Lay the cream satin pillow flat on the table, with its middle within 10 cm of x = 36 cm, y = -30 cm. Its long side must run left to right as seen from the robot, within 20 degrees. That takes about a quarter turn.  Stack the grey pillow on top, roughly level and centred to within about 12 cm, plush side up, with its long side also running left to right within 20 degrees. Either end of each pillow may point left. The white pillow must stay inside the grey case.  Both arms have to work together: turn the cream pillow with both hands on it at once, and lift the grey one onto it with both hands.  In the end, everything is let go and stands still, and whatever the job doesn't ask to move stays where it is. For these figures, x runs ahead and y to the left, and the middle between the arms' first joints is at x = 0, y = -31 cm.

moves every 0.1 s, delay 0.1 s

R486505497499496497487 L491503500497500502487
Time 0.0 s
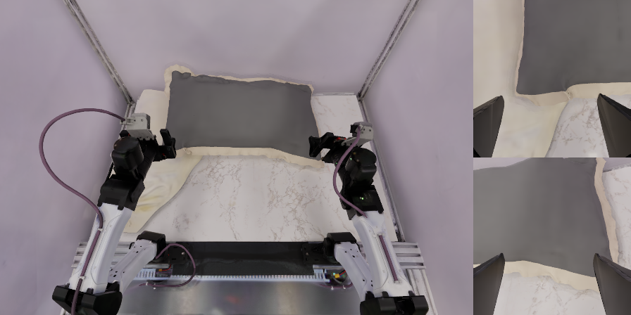C560 R557675365488515598594533507086 L426669362505530595600494496087

R471509495497492494487 L482507500494500504487
R462513493497489492491 L477509501492500505491
R461517492496489490487 L475508501491501506487
R465518494496492489487 L478504501491504506488
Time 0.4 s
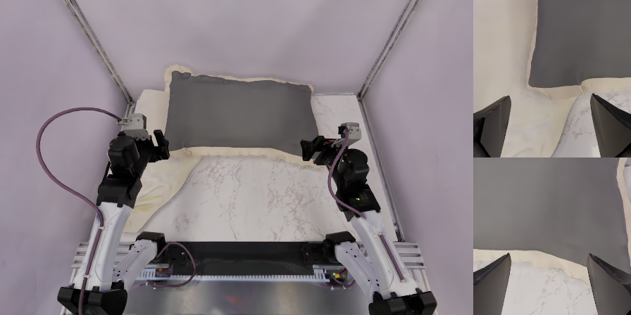C560 R546677363475518595594529519071 L419675362501538592600497501071

R467519495495493488490 L479498501493505506491
R466518495496493488486 L479497501493505506487
R467516495496493488487 L479499501493505507488
R469512495498493489491 L480500501493505506491
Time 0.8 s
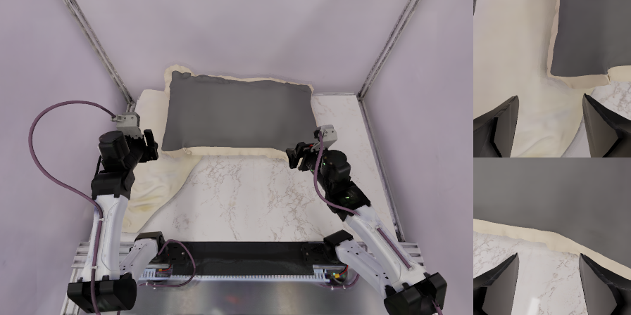C560 R532684360465527590593520530049 L410677362498547588600502501050

R467509496498493489487 L478500501493505507487
R465505497499492490488 L477500501492505507487
R465501498500492491491 L478498501493505507491
R463498498501492491486 L478499501493505507487
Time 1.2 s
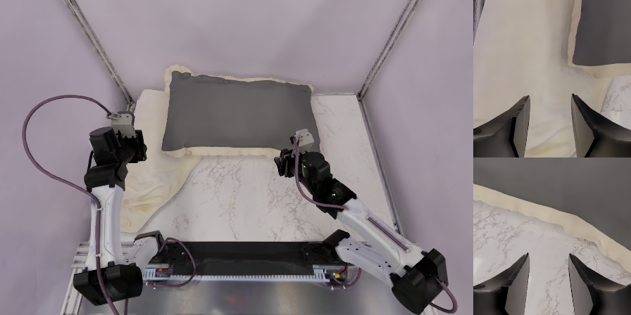C560 R520692356457536583590512541037 L402681362496556583600507500037

R462497498501492491487 L477500501493505506488
R462497498501492492490 L477499501493505506491
R462498498501491492487 L476500502493504506487
R462500498500491492487 L476500502492504507487
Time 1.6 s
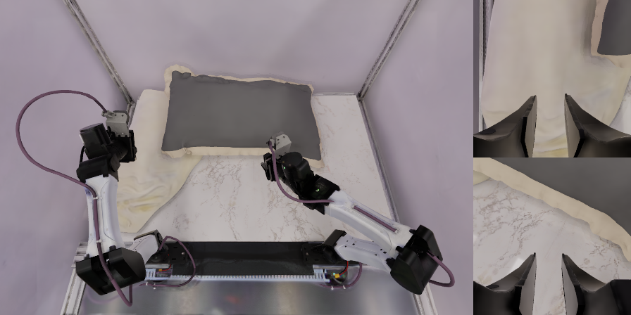C560 R507696354451543576585505552021 L394684362494563577599512498022

R462499499500491492491 L477501502493504507490
R459500499500491492487 L475501502492504507487
R459502498500490491487 L474503501492504507488
R460502498500490492493 L474502502493503506494
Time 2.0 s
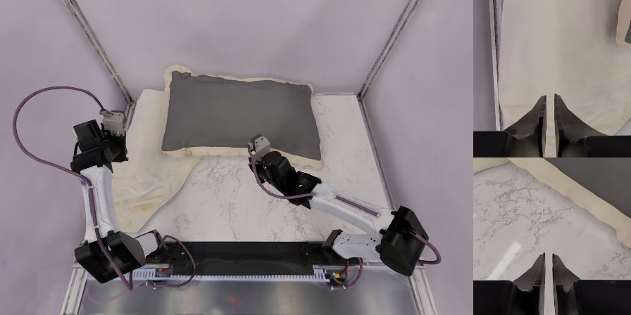C560 R495700352447551568579499562000 L387687362491570571598517495000

R459503498500490492500 L473505502493503506500
R458504499500489492500 L472506501492503507500
R458504498499489492500 L473506502493503507500
R457506498499488492500 L472507502492502508500
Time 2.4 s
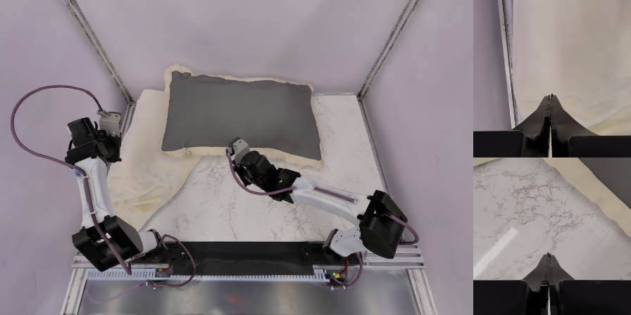C560 R483705351445557561571494570000 L380692363489576564598520492000

R456508497498487492500 L470509501492502508500
R458508497498487493500 L469508501492501508500
R457509496498487492500 L467509500492501508500
R457510495497487492500 L467509501492501509500
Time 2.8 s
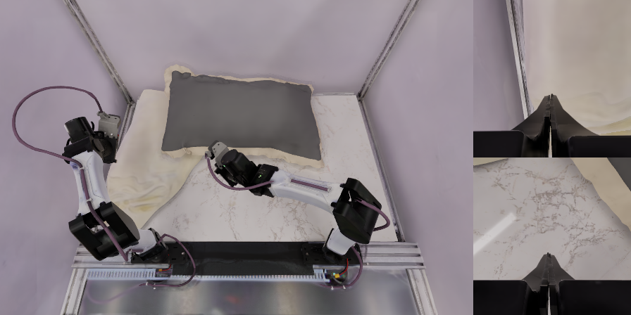C560 R471710350444564552562490578000 L373698363486581557596524489000

R457509495497487492500 L468508501493501509500
R457511494497487492500 L467509502492500509500
R458513493497486491500 L465509503493500509500
R460512493497487491500 L465507504494500509500
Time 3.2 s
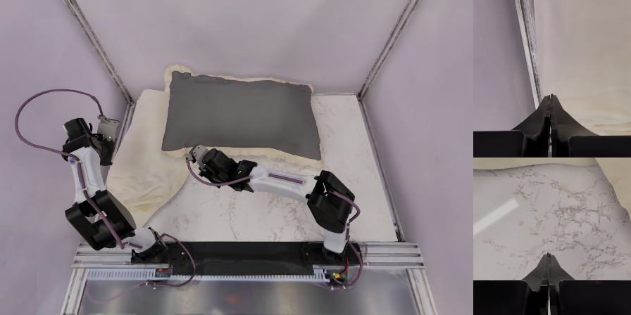C560 R458715350444570543551489585000 L366704362483586549595527485000

R459513493497486491500 L464507504494500510500
R461513493496486490500 L464506505494501510500
R464512493496487491500 L465505506494501510500
R476509492497490492500 L471501506496501508500
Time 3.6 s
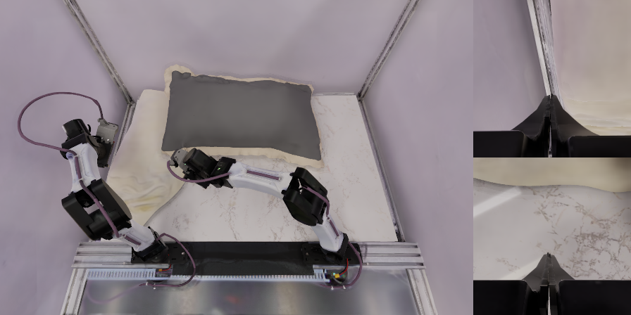C560 R444720350444576534539488591000 L359710362479589541593531482000

R483508491497491493500 L474499504497500507500
R486506491498492493500 L476497504498500507500
R482503494498493495500 L477496505499500507500
R483504494498494495500 L478497505499500506500
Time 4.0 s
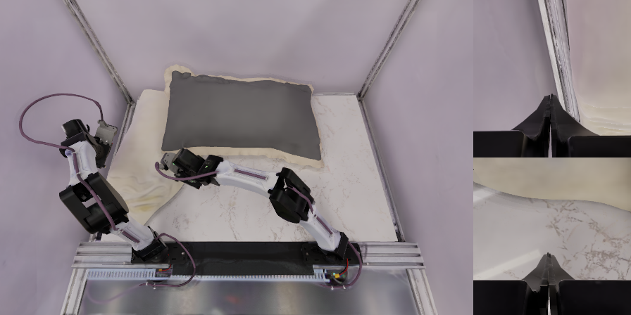C560 R438723349447580529532487594000 L354712362476590537592533480000

R488505493498494495500 L480497504499500505500
R491504493498495496500 L481496504499500505500
R492502494498496496500 L482495504500499505500
R491501494499496497500 L483495504500499505500
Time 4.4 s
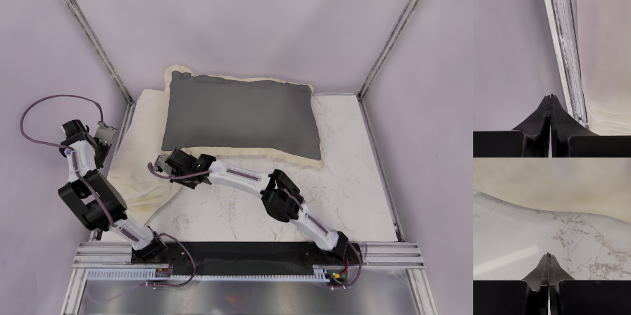C560 R435725348449582525528488595000 L352714362474590535591534478000

R489501494499496498500 L483495505500499504500
R492502493499496497500 L484495504500500504500
R495500494499497498500 L486494504500500504500
R497498495 L488493503501500503500
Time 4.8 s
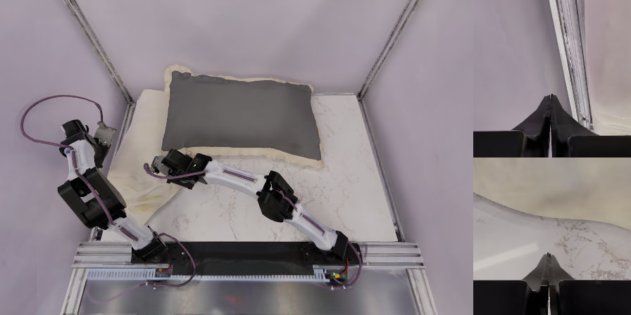C560 R432726348449583524525488596000 L350715362473590534591535478000

R499498495 L489492504501499503500
R498496496 L490492504501499503500
R498496496 L490492504501499503500
R497496497 L491494503
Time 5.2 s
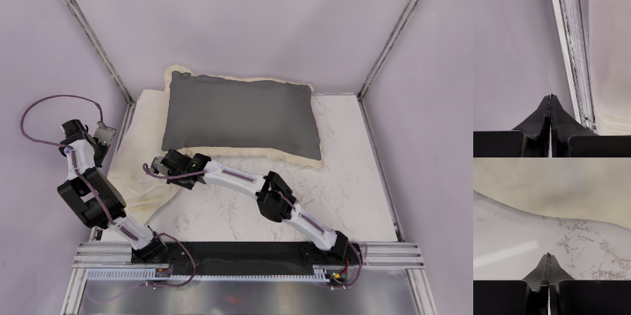C560 R433726348450584523525488596000 L349714363472590534590537478000

R498498497 L494496501
R498499499 L497499500
hold
hold
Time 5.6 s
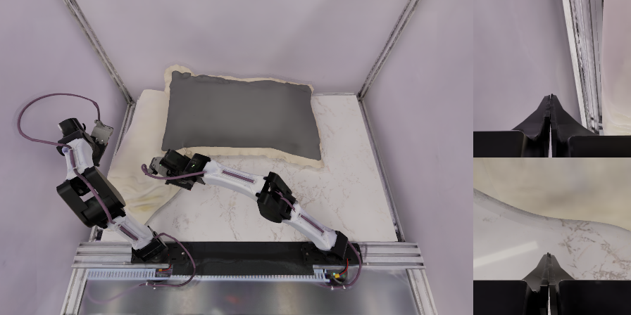C560 R432725347450583522524488596000 L347713363470589534590538479000

hold
hold
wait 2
R497511501 L500515502
R494521502 L499529503
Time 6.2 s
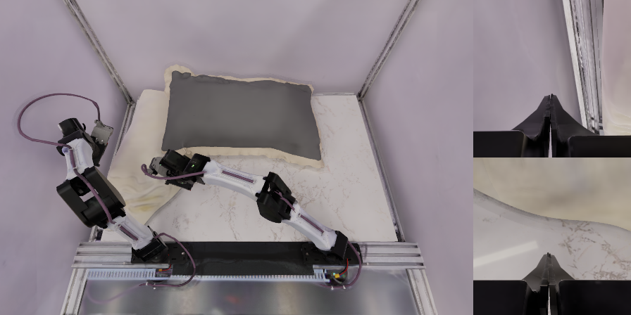C560 R432726347450584522524488596000 L347713363470589534590538479000

R490530503 L499544503
R488536504500501500500 L501556501
R487537504 L502558501
R485534504500501501500 L500553503501501499500
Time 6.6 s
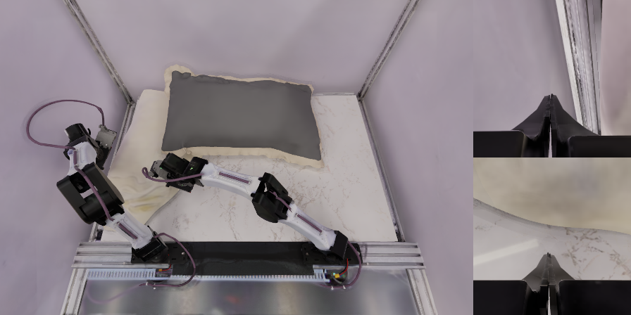C560 R431737347453586521523489597000 L347726364471590533590537478000

R490517509501502502500 L511536493502497497500
R495502514501504503500 L523520483502494495500
R503496516500505502500 L533508473501492493500
R510497516498505500500 L538500472500490491500
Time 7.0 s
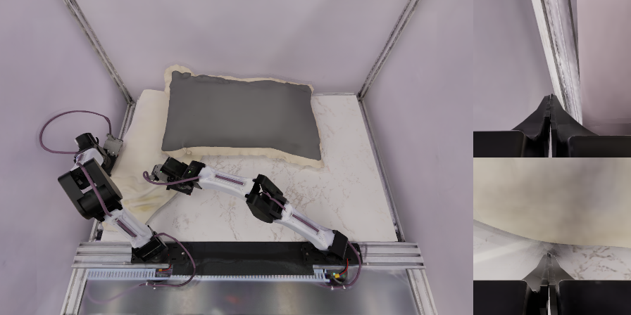C560 R429742348453586521523489597000 L349735361471590532591536481000

R515498514497506498500 L542500471496490488500
R521500513496506496500 L543502473494490486500
R523500510496506495500 L546506471492490484500
R524499508496506495500 L549506469490489483500
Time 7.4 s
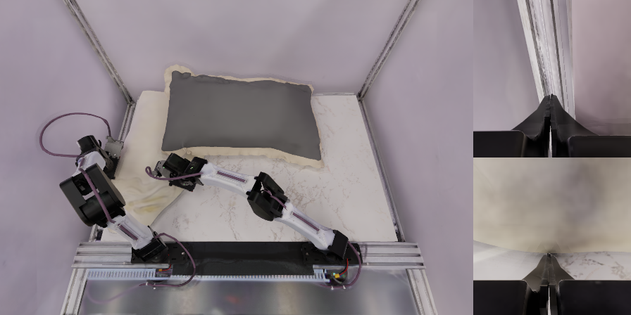C560 R433742352456587521527490596000 L355734356474592529595530488000

R525498506495506495500 L551505469489489483500
R526497506495506496500 L552504469489489483500
R529496506495506495500 L554504469488489482500
R534496508496507496500 L561503467488488482500
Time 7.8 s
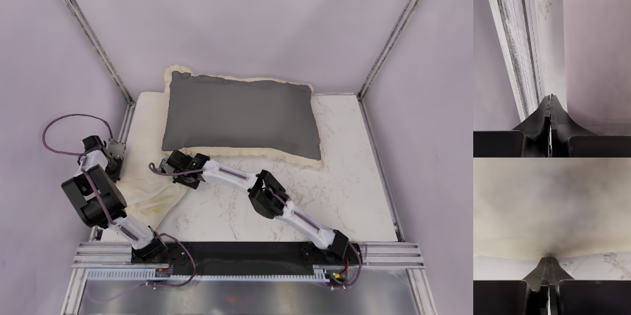C560 R438743354460589520529492595000 L362734352480596522598521495000

R537496510496508498500 L567502465488486481500
R535496510497508499500 L565502467489487483500
R535495514498509500500 L566503465492485484500
R535495517499510501500 L566503464494484486500
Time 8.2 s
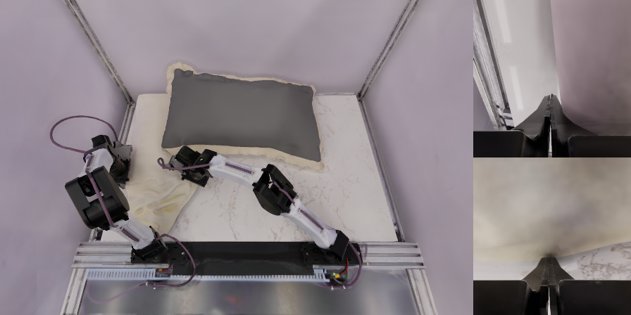C560 R447743356464591518534495594000 L374734348487598514599513504000

R528495513500508502500 L557504468496486488500
R529494514500509502500 L559504467496486488500
R527494514500509503500 L559505466496484488500
R523494511500508503500 L554505468496486488500
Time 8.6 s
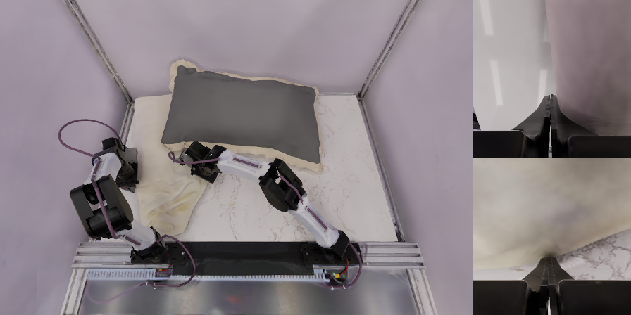C560 R456743359465592519539496592000 L385733343488598514598510516000

R526494511500508503500 L558505467496485488500
R526494511501508503500 L560506467496484488500
R523494508501507503500 L555506468496486488500
R525494507500508503500 L558506468496485488500
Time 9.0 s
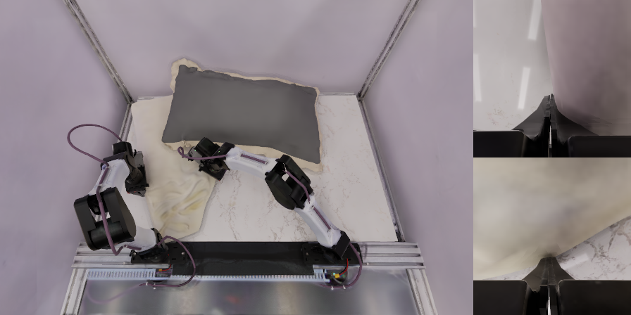C560 R464743363467592521545496589000 L396732338490598514596506527000

R526494506500508504500 L559507468495484487500
R523494505500507503500 L553507471495485488500
R524493503500507503500 L556507471496484487500
R524493504500507504500 L561507471495483485500
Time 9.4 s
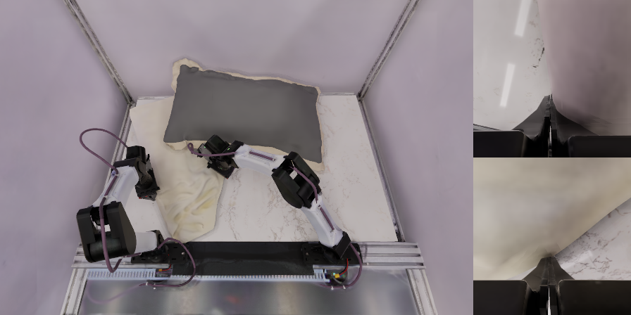C560 R471743365467592522549497587000 L406732335490598514593504537000

R522493503500507504500 L556507472495485485500
R524493503500507504500 L561506472494484484500
R523493503500508504500 L563506474494482483500
R520493501500506504500 L554505478495484485500
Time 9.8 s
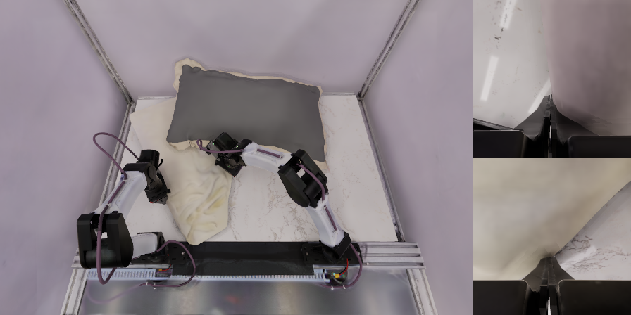C560 R479743367468592524555497584000 L418733331492599512588501547000

R521493500500507504500 L556505481496482485500
R522493499499507505500 L556505483496481486500
R519493498499506504500 L551504485497483487500
R513479495495510505500 L521492488500494490500
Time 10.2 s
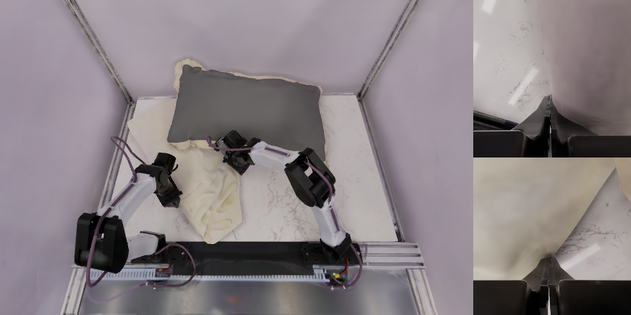C560 R488743369470592526560497580000 L431733327496599510583498556000

R506465492492514506500 L489479492503504493500
R501455485489518507500 L466470498506512497500
R498445484489520508500 L454465501507519502500
R493450480490519508500 L457472507504521504500
